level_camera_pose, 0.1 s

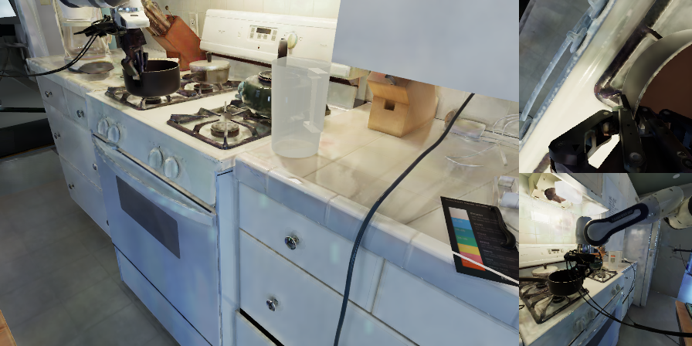R -374 288 1105, 1 100 4, 16 -4 99, 6. Camera 362, 1 48 88, 100 -2 0
R407572526501600504516496599006

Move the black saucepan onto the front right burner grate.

R406571526500600503517497599000
